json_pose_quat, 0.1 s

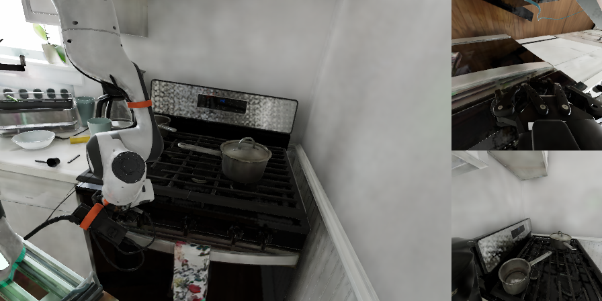R 275 -65 -69, 22 53 -82, -26 84 47, 48. Camera -111 -579 462, 85 33 -41, 41 -90 12
{"arm": {"position": [0.275, -0.065, -0.069], "rotation": [0.145, -0.097, 0.949, 0.263], "gripper": 0.048}}

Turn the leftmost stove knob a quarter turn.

{"arm": {"position": [0.275, -0.063, -0.063], "rotation": [0.139, -0.134, 0.974, 0.117], "gripper": 0.008}}
